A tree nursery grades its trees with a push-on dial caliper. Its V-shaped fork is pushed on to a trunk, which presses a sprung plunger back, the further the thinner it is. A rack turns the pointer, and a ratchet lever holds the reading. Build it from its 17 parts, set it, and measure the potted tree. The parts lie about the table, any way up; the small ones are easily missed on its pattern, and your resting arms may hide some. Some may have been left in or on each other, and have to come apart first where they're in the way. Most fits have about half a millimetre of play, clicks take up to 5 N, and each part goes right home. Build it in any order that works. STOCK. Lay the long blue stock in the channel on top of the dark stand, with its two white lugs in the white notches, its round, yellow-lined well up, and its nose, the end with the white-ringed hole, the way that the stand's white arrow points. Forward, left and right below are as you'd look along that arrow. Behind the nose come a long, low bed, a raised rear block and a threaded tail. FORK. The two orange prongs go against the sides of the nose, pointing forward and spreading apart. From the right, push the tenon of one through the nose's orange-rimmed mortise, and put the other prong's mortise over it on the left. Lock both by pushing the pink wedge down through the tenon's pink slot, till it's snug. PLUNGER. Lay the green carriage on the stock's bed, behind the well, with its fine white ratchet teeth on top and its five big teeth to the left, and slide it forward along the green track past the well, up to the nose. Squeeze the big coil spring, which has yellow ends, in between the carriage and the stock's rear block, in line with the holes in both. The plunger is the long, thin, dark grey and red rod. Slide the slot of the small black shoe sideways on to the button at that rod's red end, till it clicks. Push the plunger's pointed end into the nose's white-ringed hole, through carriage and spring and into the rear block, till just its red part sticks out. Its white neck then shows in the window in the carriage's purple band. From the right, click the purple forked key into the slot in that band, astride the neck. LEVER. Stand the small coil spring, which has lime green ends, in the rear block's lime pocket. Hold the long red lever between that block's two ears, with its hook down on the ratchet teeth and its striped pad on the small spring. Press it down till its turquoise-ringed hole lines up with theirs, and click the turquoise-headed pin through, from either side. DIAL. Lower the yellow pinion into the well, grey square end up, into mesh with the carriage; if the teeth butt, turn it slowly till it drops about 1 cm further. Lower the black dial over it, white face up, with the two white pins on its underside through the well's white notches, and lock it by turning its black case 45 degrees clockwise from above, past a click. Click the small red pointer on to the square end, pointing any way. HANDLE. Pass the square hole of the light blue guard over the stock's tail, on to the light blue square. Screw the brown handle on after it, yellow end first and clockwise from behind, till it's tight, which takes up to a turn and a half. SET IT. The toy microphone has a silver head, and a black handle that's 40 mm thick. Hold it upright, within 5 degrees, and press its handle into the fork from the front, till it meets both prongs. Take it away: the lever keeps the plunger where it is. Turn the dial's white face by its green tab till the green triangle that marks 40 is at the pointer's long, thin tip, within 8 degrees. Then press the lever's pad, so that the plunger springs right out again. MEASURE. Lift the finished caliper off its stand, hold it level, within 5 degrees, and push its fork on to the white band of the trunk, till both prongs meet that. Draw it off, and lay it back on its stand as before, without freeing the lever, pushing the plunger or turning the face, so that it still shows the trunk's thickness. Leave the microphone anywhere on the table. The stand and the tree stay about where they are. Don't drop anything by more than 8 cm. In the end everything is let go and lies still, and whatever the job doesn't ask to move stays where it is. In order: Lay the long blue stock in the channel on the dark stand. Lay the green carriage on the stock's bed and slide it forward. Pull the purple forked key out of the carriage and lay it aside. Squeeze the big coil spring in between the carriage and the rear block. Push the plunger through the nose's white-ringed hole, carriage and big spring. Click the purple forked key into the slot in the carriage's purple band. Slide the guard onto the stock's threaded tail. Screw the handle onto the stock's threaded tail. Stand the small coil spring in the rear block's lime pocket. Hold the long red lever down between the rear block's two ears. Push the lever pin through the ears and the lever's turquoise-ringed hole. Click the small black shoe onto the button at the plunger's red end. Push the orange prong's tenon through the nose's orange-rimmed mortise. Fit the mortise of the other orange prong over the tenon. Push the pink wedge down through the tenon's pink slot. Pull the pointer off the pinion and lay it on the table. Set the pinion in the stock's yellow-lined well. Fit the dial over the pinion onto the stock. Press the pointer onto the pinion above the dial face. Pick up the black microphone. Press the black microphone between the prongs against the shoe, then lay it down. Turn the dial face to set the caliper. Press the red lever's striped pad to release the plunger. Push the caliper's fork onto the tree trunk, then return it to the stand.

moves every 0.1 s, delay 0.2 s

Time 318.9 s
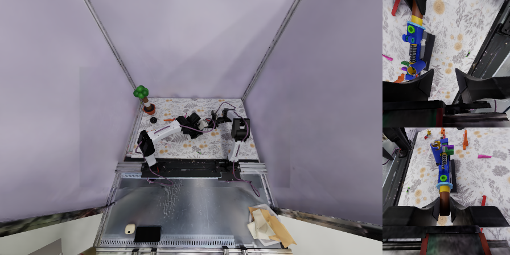C560 R536721379406533495503522598027 L508706351546587517531502405060

R500501497
hold
hold
hold
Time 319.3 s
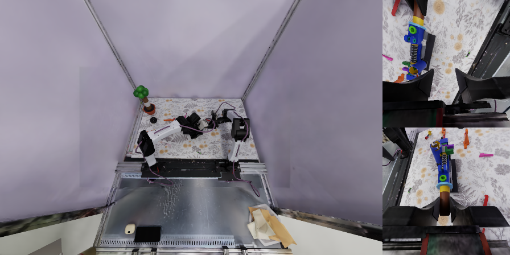C560 R536722378406533494503524597027 L508706351546587517531502405060

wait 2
R500498497495500500490
R500497494490500500490
R500498497488500500490
R500498500486500500490
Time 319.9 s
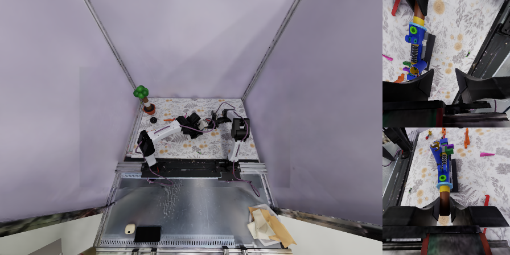C560 R536722378406533494503525597027 L508706351546587517531502405060

R500498501488500500490
R500498501492500500490
R500499499495500500490
R500499498496500500490
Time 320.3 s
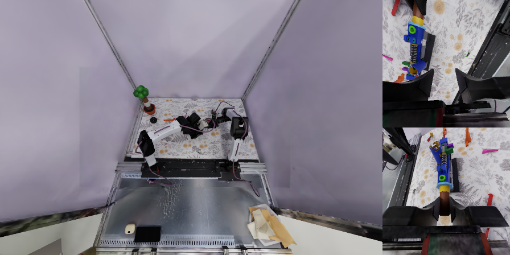C560 R536722379406532491502534594026 L508706351546587517531502405060

R500499498496500500490
R500499498496500500490
R500499498496500500490
R500500498496500500490
R500500498
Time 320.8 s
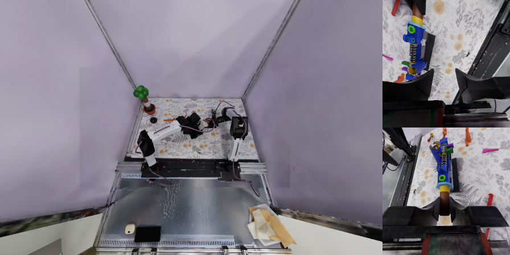C560 R536722379406532490502535594026 L508706351546587517531502405060

R500500497
R500500497
R500500497
R500500498
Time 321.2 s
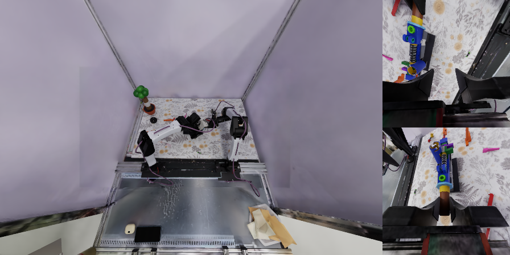C560 R536722379406532490502537593026 L508706351546587517531502405060

R500500498
R501499497499500500520
R501499496499499500520
R506494495498499500519
R510489501505498500500
R517483509510499500500
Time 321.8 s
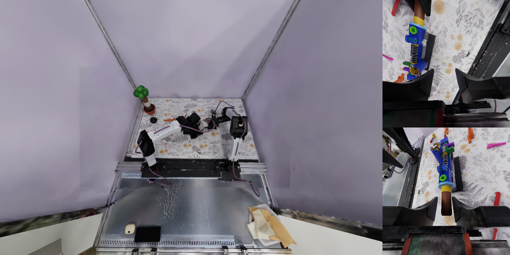C560 R536722376406531487502544590044 L508706351546587517531502405060

R524478515511500500500
R522480515512500500500
R515485512512500500500
R506493505512498499500
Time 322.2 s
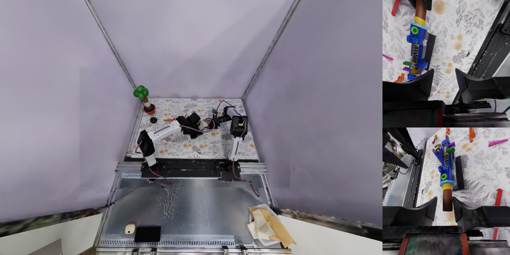C560 R539719377405530487503547588046 L508706351546587517531502405060

R501496504511497499500
R500498506513497499500
R501498507513497499500
R500498507513497499500
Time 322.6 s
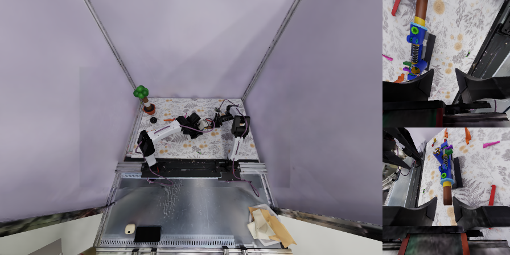C560 R542716378405529489505548588046 L508706351546587517531502405060

R500498507511498499500
R500497507510498499500
R500497507508499499500
R500496505506500499500
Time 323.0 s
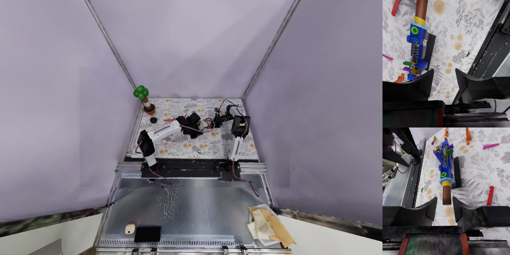C560 R543717378405530489503543590046 L508706351546587517531502405060

R499495504504500500500
R499495502
R499497501
hold
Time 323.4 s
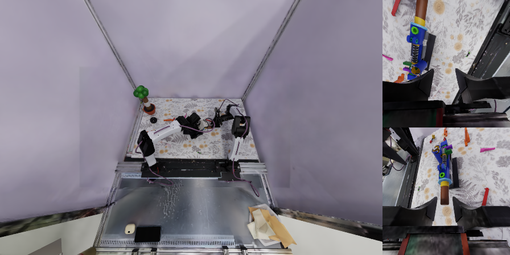C560 R543716379406532490502537593046 L508706351546587517531502405060

hold
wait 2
R498497495497501496500 L485497504501495499500
R496494491497501492500 L471494507501489498500
R496494491497501491500 L470494507501489498500
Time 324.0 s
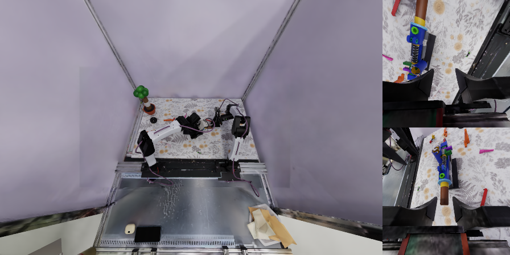C560 R543716380406532490502536593046 L508706351546587517531502405060

R496495489496501490500 L464488510502487497500
R499499489495502489500 L463486510502486497500
R500505489493503489500 L460491508501486498500
R497496481494502485500 L456492508501485498500
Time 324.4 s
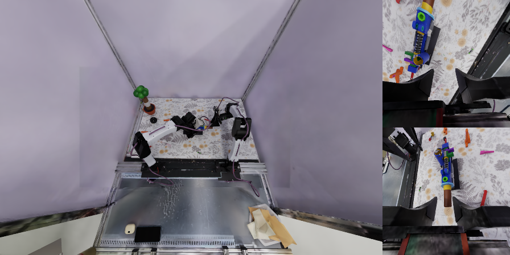C560 R541711378408538490505535594046 L499705352545587521539501408060

R493486475496502483500 L455492507501485498500
R491480471497502482500 L456494506501486499500
R491478470498502480500 L455493507501485499500
R492481472498503479500 L454494506500485499500
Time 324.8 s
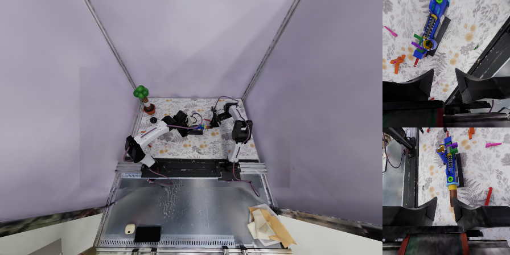C560 R538707373414549489509536593046 L487702355544585528551501414060

R494488475497504480500 L456496504499486500500
R494491476497504479500 L455497503499486500500
R495492478499505478500 L455497503499486499500
R496493483500505480500 L458498501498487499500
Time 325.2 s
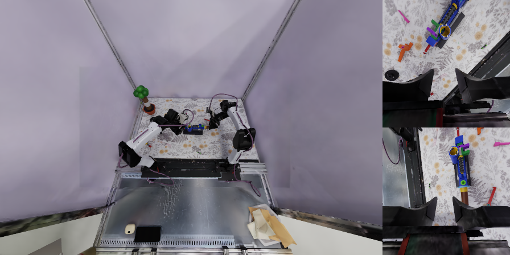C560 R534697363424564490513531594046 L474699358542583536563501423060

R495495485501505481505 L457497503498487499500
R496497488502506482505 L458496503499487498500
R495500488502506482500 L456497503499486498500
R497502492502506485500 L464498501499489499500
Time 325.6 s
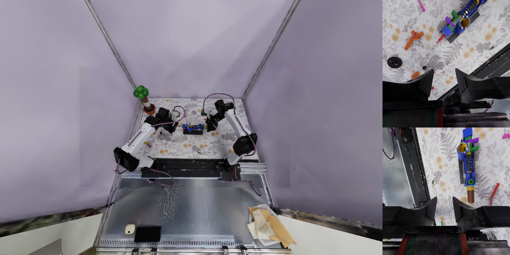C560 R530694356436576491517526595048 L460696361537582543575501434060

R492507489505506483500 L480500498499495499500
R488513485506506481500 L493503495
R483523481507505479500 L499504495
R484533481506506479500 L499504495
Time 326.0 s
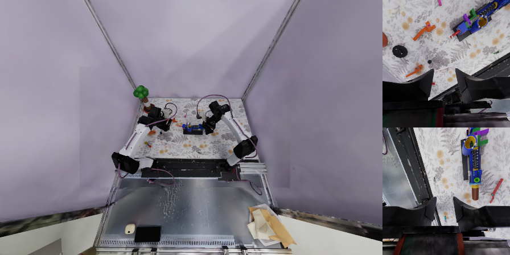C560 R527693349448585493520521596050 L450695363532581548583500445060

R489536490505508482500 L498504495
R490538493506509483500 L498504495
R489539493506508484500 L499503496
R487541489506507484500 L499501497
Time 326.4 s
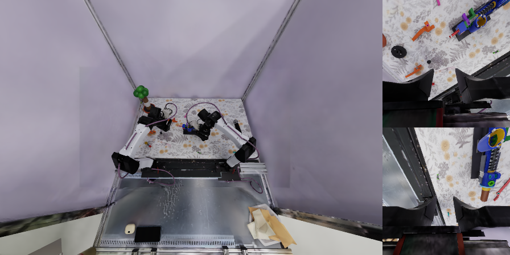C560 R521699339465594495520513597050 L450695363533581548583499444060

R486543487505505484500
R486546488504505483500
R488545490504505484500
R488544492504504485500
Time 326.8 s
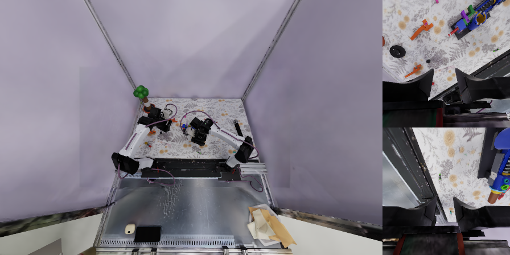C560 R517708331478598498521507598050 L450695362534582546582499443060

R489540495504504488500
R490536497504503490500
R494530501504504492500
R498529502503503494500
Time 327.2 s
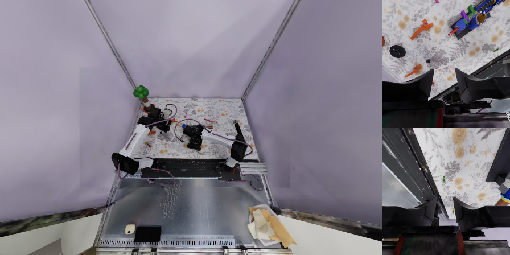C560 R513717326491600498520504598050 L450695362534582546582499443060

R501527503503503495500
R503528502502503495500
R502527502502503495500
R501525502502502495500
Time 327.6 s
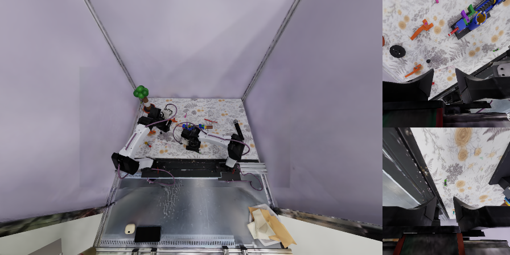C560 R512722324494600499520502598050 L450695362534582546582499443060

R502525503502502495500
R502524502501502495500
R503524502501502495500
R503521503501502495500
